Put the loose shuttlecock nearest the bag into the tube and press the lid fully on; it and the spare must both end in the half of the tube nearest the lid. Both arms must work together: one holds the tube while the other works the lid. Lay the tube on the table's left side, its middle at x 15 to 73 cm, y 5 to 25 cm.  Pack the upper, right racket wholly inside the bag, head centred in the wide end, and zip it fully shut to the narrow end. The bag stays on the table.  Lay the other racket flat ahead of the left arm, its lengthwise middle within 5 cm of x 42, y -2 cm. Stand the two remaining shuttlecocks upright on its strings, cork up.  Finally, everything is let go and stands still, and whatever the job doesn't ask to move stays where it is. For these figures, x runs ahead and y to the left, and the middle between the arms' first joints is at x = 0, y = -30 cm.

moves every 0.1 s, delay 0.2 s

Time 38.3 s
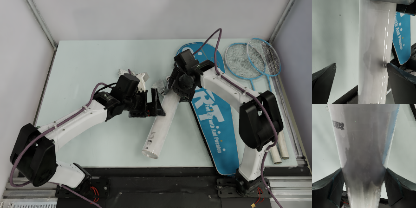C559 R511708386472589537586540469064 L493702361562570536578443475086

R498502496 L506491501501501497500
R500501497 L504493500
L503495500
R501498499 L501497500
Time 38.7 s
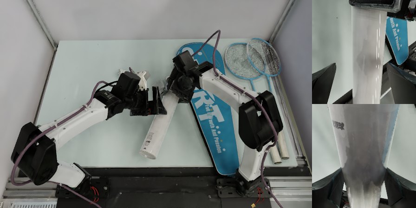C559 R510709385472589537586541468064 L494700362563568536577442474086

R501498499 L501498500
R501497500
R501497500
R501497500
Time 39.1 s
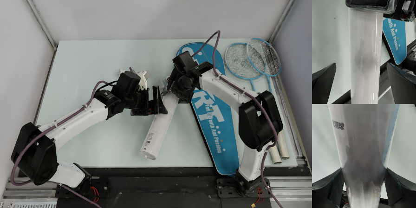C559 R510710385472589537586540468064 L495699362564568536577441474086

R500497500
R501497500
R500497500
R500497500 L502500502
R500498500 L505502503
L512505506501501500500
L519509510
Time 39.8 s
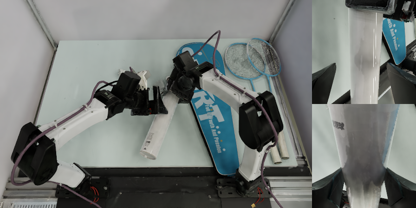C559 R510709385472589537586541468064 L495699362565567536576441474086

L522515513
L521517514
L514513513
L511511513
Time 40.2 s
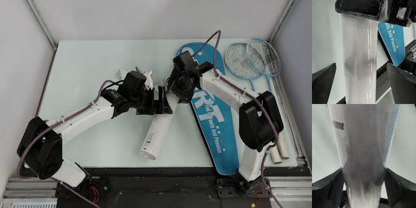C559 R510709385472588537586541468064 L501701363566567534575440472086

L509509513
L509510512
L508511511
L504508508
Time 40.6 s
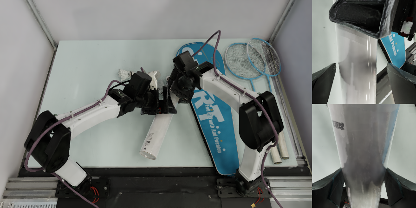C559 R510709385472588537586541468064 L505704365566567534575440472086

L503508507
L502509506
L502510506
L500512503
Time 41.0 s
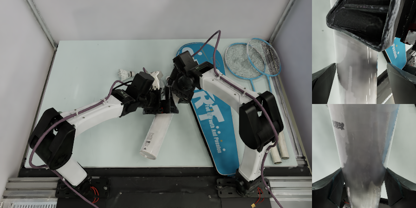C559 R510709385472588537586541468064 L506706367566566535575440472086

L497513501500499503500
L496512501500499503500
L495513501499499503500
L495513500499499503500
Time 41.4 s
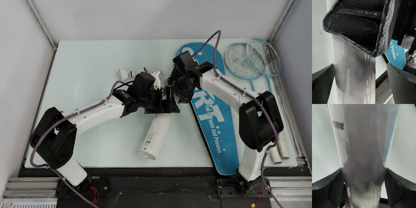C559 R510709385472588537586541468064 L507706367567565535574439471086

L494513500499499504500
L494514500499498504463
L494514500498498504463
L496511499499499502472
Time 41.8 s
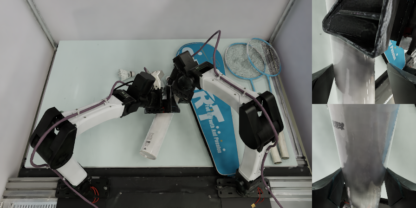C559 R510709385472589537586541468064 L507706367567565536574440471081

R498500503 L499506499499500501486
R498500502 L499506499499500501486
R498500502 L499506499499500501486
R498500502 L499506499
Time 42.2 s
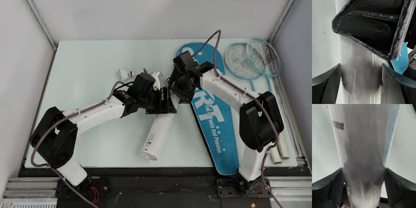C559 R511709384473589536586540468064 L507707368565567536576441472063

R498500502 L499506499
R497500502 L498505498
R497500501 L498505498
R497499501 L498505498
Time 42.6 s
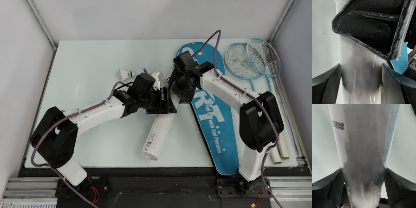C559 R511709384473589537586539469064 L507707368566566537575441472063

R497499501 L498505498
R497499501 L498505498
R497500501 L498505498
R497500501 L498505498
R497499501 L498505498
R497499501 L498505498
R497499501 L498504498
R497499501 L498504498
R497499501500501502521 L498504498
R498499501500501502521 L498504498
R498499501500500502519 L498503498
R504502500 L500494499
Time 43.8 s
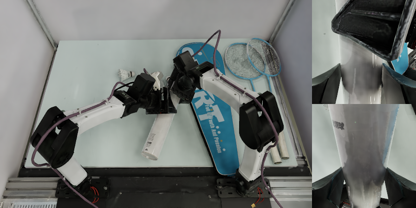C559 R510709385472589537585541467074 L506709368565567536576441473063

R505502500501498497500 L502490499
R505502500501498497500 L503489499501502497490
R505502500501499497500 L503489499501502497490
R509497495501499497500 L503489499501502497490
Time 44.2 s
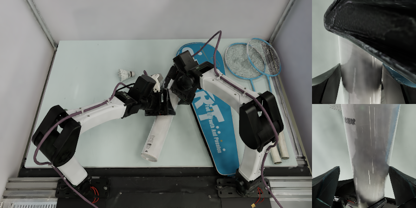C559 R509709385469588536584543467085 L506711367563569536578443474063

R512492490501499497500 L503490499501502497490
R518482482501499497500 L503489500502502497490
R523472474500499497500 L503489501502501497490
R523473474500499497500 L503490503503501498490
R526476471497494496500 L502493505503499498490
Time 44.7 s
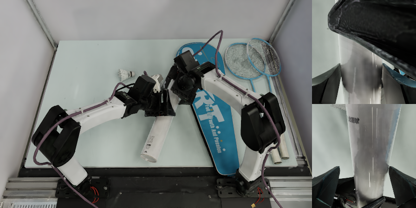C559 R510706384469587538584544468085 L506711366564569534577442474063

R529486470494489494500 L502493506503499499490
R533495472492482492500 L499493507505500499490
R536497474493476492500 L495494508506502499490
R538496474494471493500 L486494509510507500490
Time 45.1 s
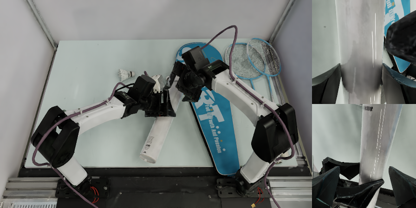C559 R513695380464584541584548475085 L506711365565569532576441473063

R538495474495469494500 L478497508514512502490
R539494474495468495500 L468501508516517503490
R538495473495467495500 L463506506517520504490
R537497472495466495500 L462509505518523505490
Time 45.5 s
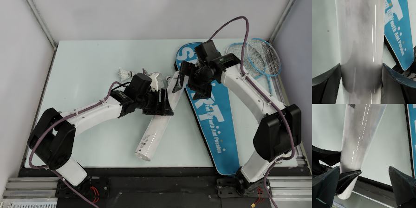C559 R522693378458585531589545494085 L502708367567567534574444463063

R537500472494466495500 L463510504519524505490
R530503477494467496500 L464509502519526505490
R524505482495468497500 L463509501519526505490
R508506491500472501500 L463509500518527505490
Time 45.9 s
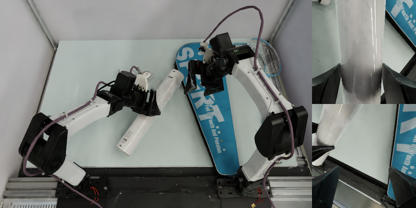C559 R532688376452585523588543521085 L491709370570564532568455442063

R495505497504475504500 L462512498517527506490
R486504498508478508500 L462513496516527506490
R481503500512480510500 L462514493515528506490
R480504498515482511500 L463513492515528506490
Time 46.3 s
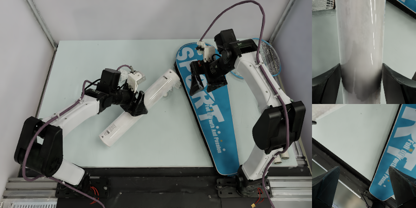C559 R534687377447583516579542544085 L479708373573562530555472422063

R479505491516482512500 L464512491515528506490
R478500488519482513500 L466510492515528505490
R478495489521483514500 L466508494515528504490
R478496491521483514500 L467506497515528504490
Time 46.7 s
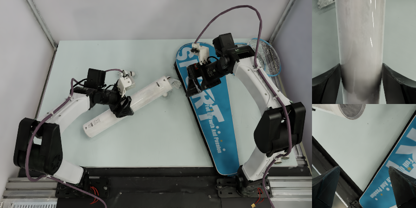C559 R529689378436575518567542562085 L467711373574563524538490408063

R478498492520483514500 L468506498515528504490
R478500492520483514500 L470508496513528503490
R478500491520482514500 L472508495511527503490
R478499490521482514500 L478507497508523501490
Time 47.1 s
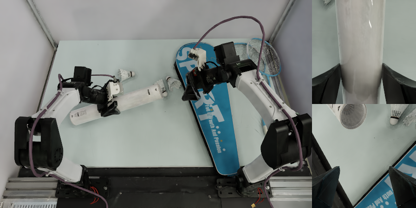C559 R524688375424561523552535578085 L455711375574564519517510402063

R478497490522482514500 L485506498505519499490
R479497489522483514500 L494505497500513497490
R479497489522483514500 L500505498497509496490
R478498491520484513500 L504504495495505496490
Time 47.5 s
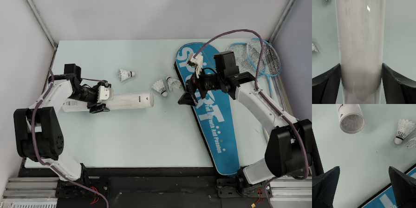C559 R518689373414545522535524591085 L446711379573567514496525403063

R476500493519485512500 L504505493493502495490
R475505495514488509500 L504505491493501495490
R476510497509491506500 L504505491492500495490
R479515499504494503500 L504505492492500495490
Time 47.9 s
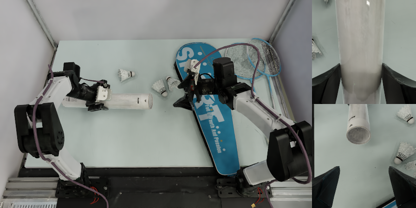C559 R512688372406530517520508598085 L445711380573567512491528404063

R485519499499497501500 L504505491492500495490
R491522495496499500500 L503505493493500496490
R495523493495500499500 L502502495495500497490
R497524492494501498500 L501500498497500498490
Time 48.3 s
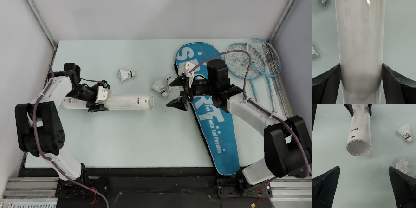C559 R506688372403522514513497599085 L446712378575566509491524403063

R497525492493501497500
R498526492493502497500
R499527493492502497500
R500526494492503496500
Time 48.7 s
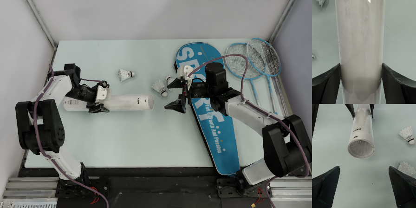C559 R504689370403521512511496599085 L446712378576564507491521403063

R501522497492503496500
R502521498493503496500
R503521498492503496500
R503521498492503496500
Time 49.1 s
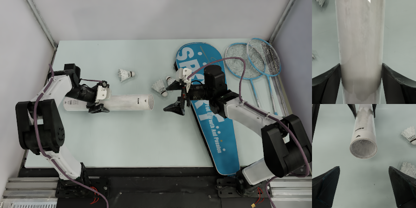C559 R503690369403520512511496599085 L446712378577564507491521403063

R503522497492503496500
R503520497493502496500
R502514497494502497500
R501507498496501498500
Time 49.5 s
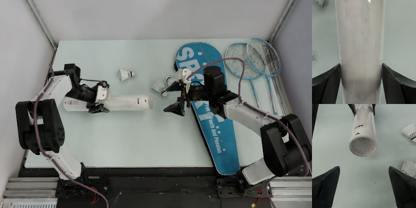C559 R504693369403522513513498599085 L446712378577564507491521403063

R500504498
R500502498
hold
hold
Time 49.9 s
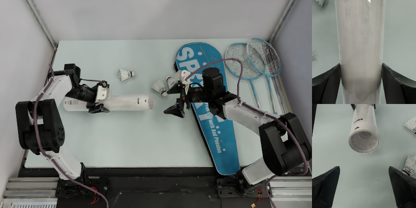C559 R504695369404525513514502599085 L446712378577564507491521403063

hold
hold
hold
R496499502
